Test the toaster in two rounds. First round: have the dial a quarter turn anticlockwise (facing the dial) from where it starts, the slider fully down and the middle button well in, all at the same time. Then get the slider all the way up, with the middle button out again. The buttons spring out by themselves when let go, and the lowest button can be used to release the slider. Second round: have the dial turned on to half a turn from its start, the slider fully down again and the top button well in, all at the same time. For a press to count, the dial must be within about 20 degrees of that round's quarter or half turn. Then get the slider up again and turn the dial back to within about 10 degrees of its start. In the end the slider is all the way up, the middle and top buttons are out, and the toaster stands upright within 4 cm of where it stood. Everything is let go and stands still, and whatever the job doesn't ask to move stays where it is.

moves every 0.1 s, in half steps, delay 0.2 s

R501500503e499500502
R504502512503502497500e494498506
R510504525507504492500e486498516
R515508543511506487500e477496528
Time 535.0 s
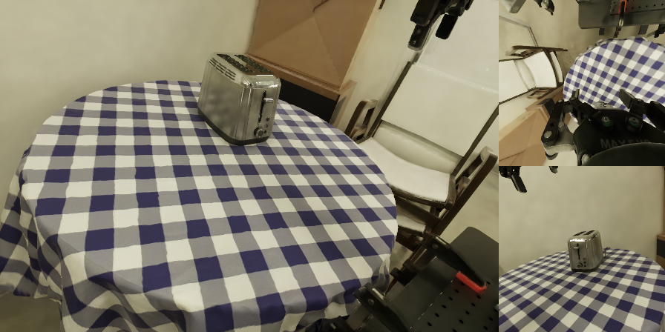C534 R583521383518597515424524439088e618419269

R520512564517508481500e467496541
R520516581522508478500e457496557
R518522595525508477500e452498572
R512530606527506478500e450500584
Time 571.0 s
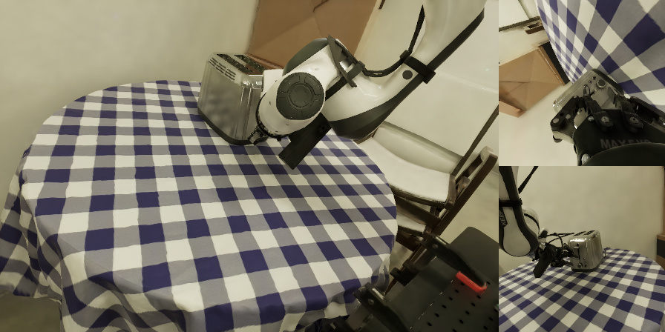C534 R532590423503558581444568453040e598460346

R527424478492502510474
R528466469498500499484
R523492466499500496493
R522500467
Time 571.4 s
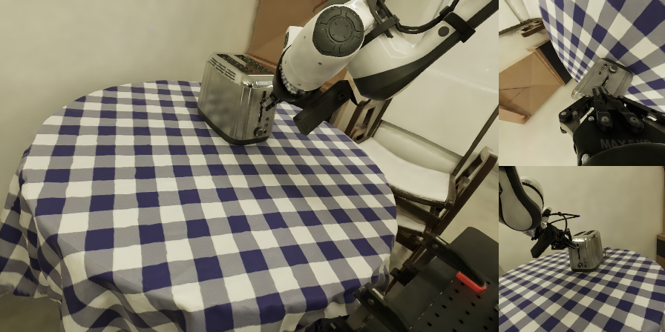C534 R533574425497564577435557449003e605448339

R522498474
R522492480
R518488489
R512488496
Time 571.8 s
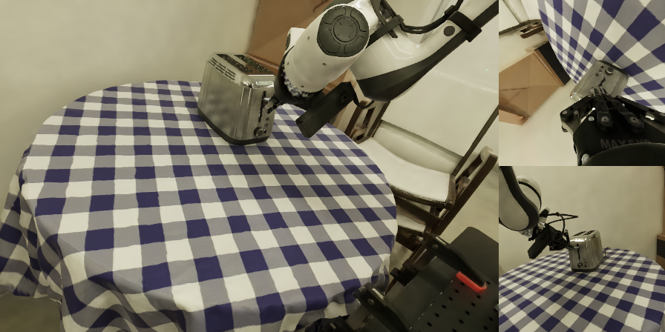C534 R533575421497565576436557448000e605447338

R506490500
R502496501
hold
R497504501
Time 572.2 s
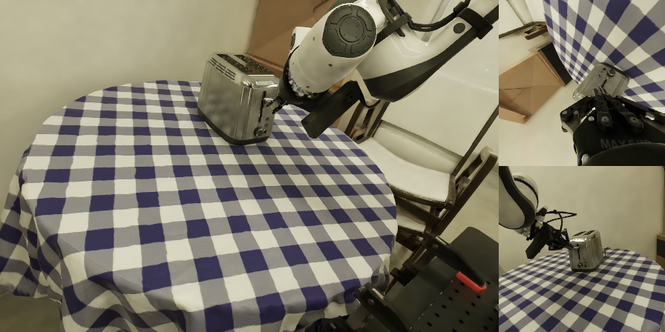C534 R536573420498564577437558449000e606445336

R497504503
R497504503
R497504503
R497504503
R497504503
R497504503
R497504503
R497484514492500510500
R500464525485502518500
R491458537479502531500
R485456543474502538500
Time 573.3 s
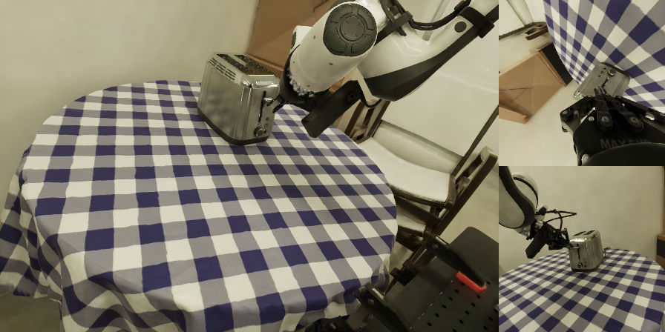C534 R536573421498565576435557449000e607445336

R479472541471500541500
R472490537471500541500
R471512528476498534500
R471528522479496529500
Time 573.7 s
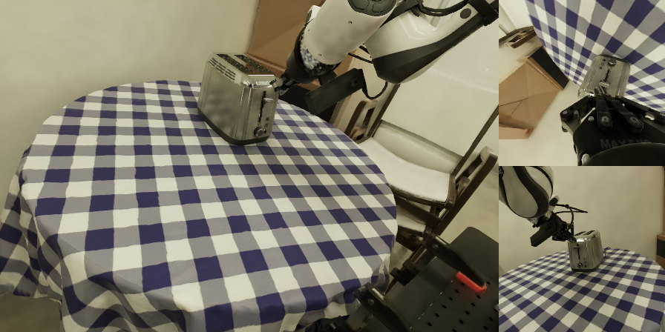C534 R535567426487572568424537447000e612445336

R476542513485496520500
R480548510489494513500
R483556505494494506500
R486560504496492505500
